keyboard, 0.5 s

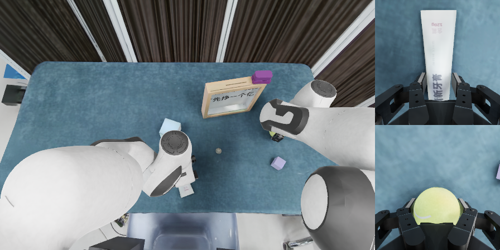R 392 805 312, 2 100 -1, -52 0 -86, 64. L -28 806 154, 0 100 -1, -94 -1 -33, 41. Camera 835, 1 92 39, 100 -1 0

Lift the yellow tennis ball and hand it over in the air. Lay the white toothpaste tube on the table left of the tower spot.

R> s1 x40 L> x41
